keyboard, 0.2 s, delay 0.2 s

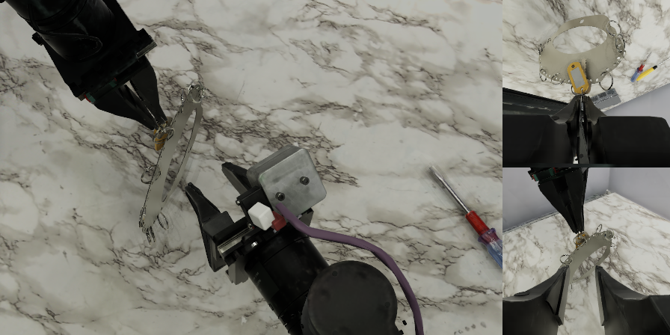R -31 563 219, -56 2 83, 83 3 56, 31. L -94 566 294, 30 95 -1, 81 -25 53, 2. Camera 755, 0 92 38, 100 0 0

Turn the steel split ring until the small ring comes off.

R> w1 L> r2 x2
